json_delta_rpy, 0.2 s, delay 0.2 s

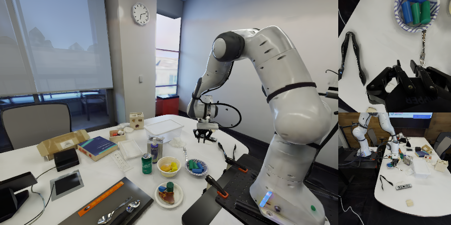R 463 -227 131, -1 -1 -100, 73 69 -2, 34. Camera -1 556 657, 68 -65 -34, -68 -73 4

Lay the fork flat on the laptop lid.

{"arm": {"position": {"x": 10.4, "y": 13.0, "z": -6.5}, "rotation": {"roll": 0.0, "pitch": -0.1, "yaw": 0.9}}}
